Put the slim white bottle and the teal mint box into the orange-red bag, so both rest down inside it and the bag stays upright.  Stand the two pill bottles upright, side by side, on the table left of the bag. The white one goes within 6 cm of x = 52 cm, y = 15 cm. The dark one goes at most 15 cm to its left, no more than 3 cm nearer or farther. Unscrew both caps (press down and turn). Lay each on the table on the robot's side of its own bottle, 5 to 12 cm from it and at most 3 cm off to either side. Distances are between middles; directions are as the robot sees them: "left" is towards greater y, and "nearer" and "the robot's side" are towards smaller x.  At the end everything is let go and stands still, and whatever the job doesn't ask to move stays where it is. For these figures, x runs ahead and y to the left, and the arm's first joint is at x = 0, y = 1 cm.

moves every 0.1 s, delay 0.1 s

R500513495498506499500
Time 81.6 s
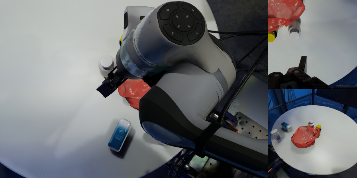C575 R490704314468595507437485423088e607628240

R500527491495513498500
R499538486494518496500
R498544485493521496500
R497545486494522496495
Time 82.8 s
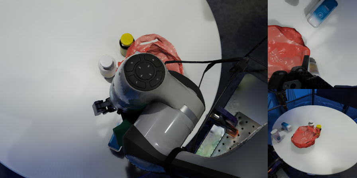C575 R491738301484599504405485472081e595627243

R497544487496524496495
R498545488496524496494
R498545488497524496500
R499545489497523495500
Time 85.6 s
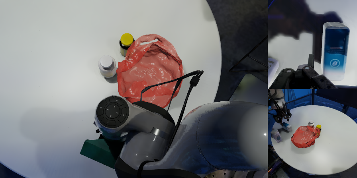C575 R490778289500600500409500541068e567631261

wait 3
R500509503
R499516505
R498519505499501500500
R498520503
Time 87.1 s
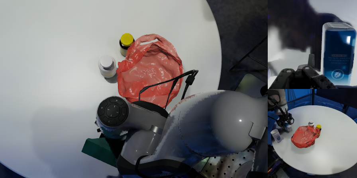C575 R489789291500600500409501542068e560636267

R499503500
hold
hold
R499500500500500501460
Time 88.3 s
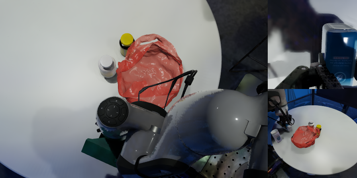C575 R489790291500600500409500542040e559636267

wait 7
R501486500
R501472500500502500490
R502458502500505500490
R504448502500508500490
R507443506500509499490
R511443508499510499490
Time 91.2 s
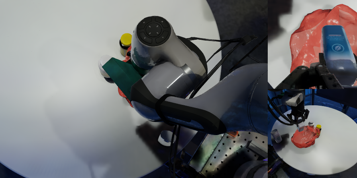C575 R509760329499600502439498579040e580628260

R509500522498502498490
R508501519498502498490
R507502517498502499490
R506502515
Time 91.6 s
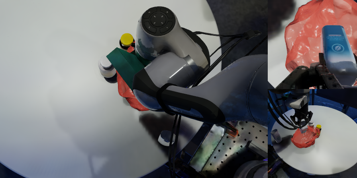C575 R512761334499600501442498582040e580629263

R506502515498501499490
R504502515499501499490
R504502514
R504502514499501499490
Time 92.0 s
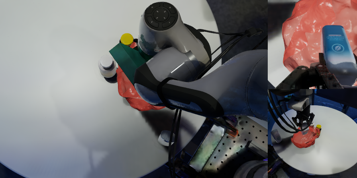C575 R513762337499600501444499583040e579629264

R503502514
R502501512
R501500510
R500499509
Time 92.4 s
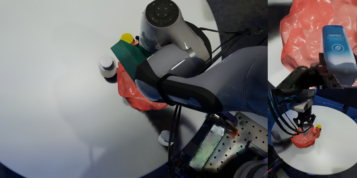C575 R514763338500600500446500584040e578629266

R500498508
R500498508
R500498506
R500499503
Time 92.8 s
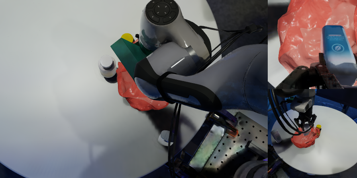C575 R514763340500600501446499584040e578630266

hold
R500500498
R500499497
R500499498
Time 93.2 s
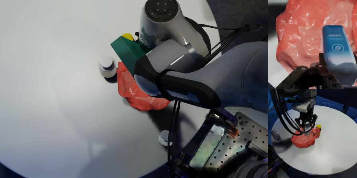C575 R514763341500600500445500584040e577630267

hold
hold
hold
R499507499504501494490
R497514498508501488490
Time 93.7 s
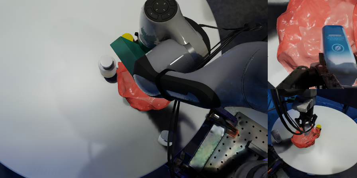C575 R515763341502600501444500583040e577630267

R494521496511501483490
R489526494512502481490
R487528494513502481490
R487529497513502481490
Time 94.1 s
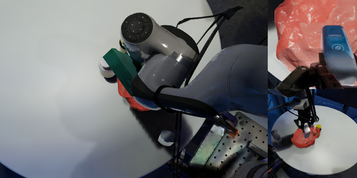C575 R515768340518598511444501583040e573631269

R489521499510502487490
R491520501507502491490
R494517503505502495490
R496516503504502496490
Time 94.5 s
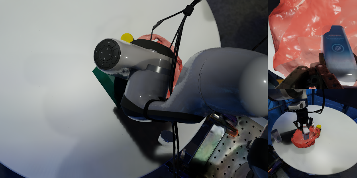C575 R512775338532592520444501583040e564635274

R497515502504502497490
R496513500503501497490
R496512499503501498490
R496511499
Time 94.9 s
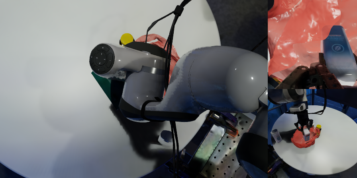C575 R512778339535591522445501583040e562637276

R497511499
R497510499
R497508499
R496506499
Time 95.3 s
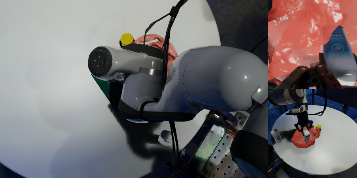C575 R513780339536591522445502583040e560638277

R495504499
R495503499
R495503499
R496503499
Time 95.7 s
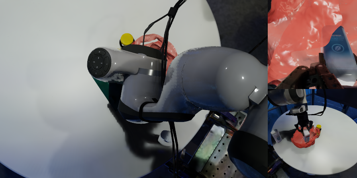C575 R512781339537590523445501584040e559639277

R498502500
hold
hold
hold
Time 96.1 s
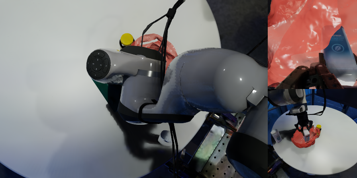C575 R511781339536590523445500584040e558639276

hold
R501502499
R501502499
R501502499
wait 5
R501501499499500501515
R501501499499500500515
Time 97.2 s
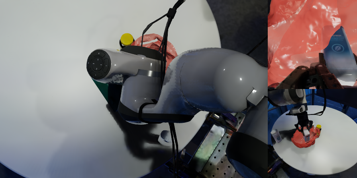C575 R511781339536590524445500584040e558639276

R501501499499500500515
R502500499499500500508
R501498500
R501496501
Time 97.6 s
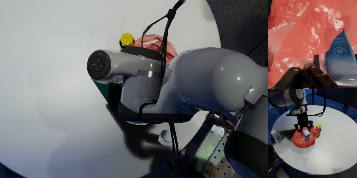C575 R511783339536590523445500584055e558639277

R500495500
R500495500
R499495499
R499496499
R500496499
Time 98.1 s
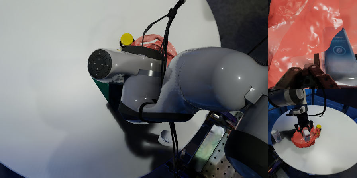C575 R512782339536591523445500584054e558639277

R500483499
R501471498
R502460497499500500500
R503453496499499499500
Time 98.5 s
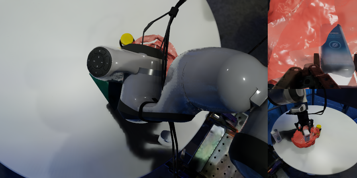C575 R511778340535591523445500583054e560638275

R505458492495492498500
R506466488492485498500
R509476482489480497500
R511482479488478497500
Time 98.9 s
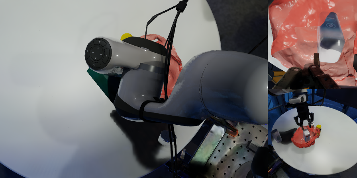C575 R510766339532592523437503577054e567634270

R512486475488477497500
R512488473488477497500
R512490472489477498500
R512491472489476498500
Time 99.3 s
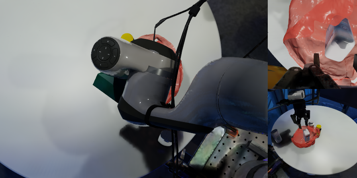C575 R512761333528594519418513556054e573630264

R512492472490476499500
R511493472490476499500
R510495472490476500500
R509496472491475501500
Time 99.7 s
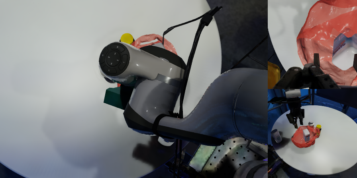C575 R515759326526595516407520532054e578629259

R508498472491475501500
R508498471491475501500
R507499470492475502500
R506499470492475502500
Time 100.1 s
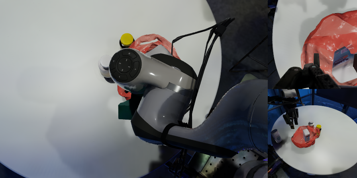C575 R517758320522597513403521508054e583627255

R506499470492475502500
R506499471493475503500
R506499471493475503500
R507500472493475503500
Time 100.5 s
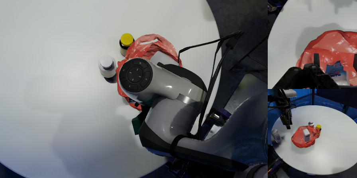C575 R518758312518598511404520481054e588627251

R507500472493474503500
R507500472493474504500
R506500472494474504500
R506500472494475505500
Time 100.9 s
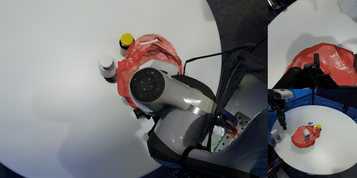C575 R521759304514599507414516451054e595627246

R506500472495475505500
R506501472495475505500
R506502472495474505500
R505502472495474505500
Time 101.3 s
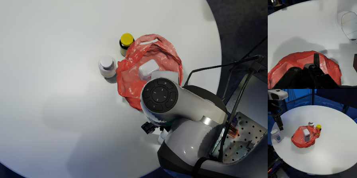C575 R523759298510599506428511432054e600627244

R503501479496482504500
R502501481497484504505
R501502483497485504505
R501503483497485504500
